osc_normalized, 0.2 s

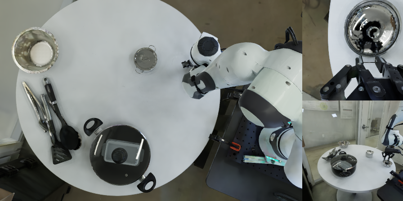R 407 -185 33, 0 0 -100, 75 67 0, 33. Camera 486 94 1393, 3 -4 -100, -93 -38 -1

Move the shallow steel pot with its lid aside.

[0.000, 0.004, 0.001, 0.000, 0.000, 0.000, 1.00]
